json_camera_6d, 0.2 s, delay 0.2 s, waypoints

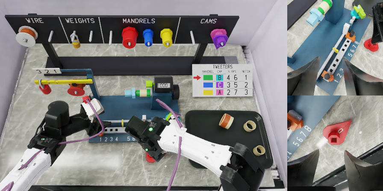R 32 205 872, 14 26 96, 71 64 -28, 55. L -139 78 834, 78 -27 56, 53 76 -37, 50. Camera 951, 3 -46 -89
{"right": {"position": [0.032, 0.205, 0.872], "rotation": [0.688, -0.720, 0.094, 0.712, 0.644, -0.280], "gripper": 0.055}, "left": {"position": [-0.139, 0.078, 0.834], "rotation": [0.322, -0.587, -0.743, 0.530, 0.762, -0.372], "gripper": 0.050}}

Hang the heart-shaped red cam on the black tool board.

{"right": {"position": [0.032, 0.215, 0.879], "rotation": [0.692, -0.713, 0.115, 0.708, 0.638, -0.303], "gripper": 0.055}, "left": {"position": [-0.140, 0.078, 0.834], "rotation": [0.328, -0.589, -0.738, 0.533, 0.761, -0.370], "gripper": 0.050}}
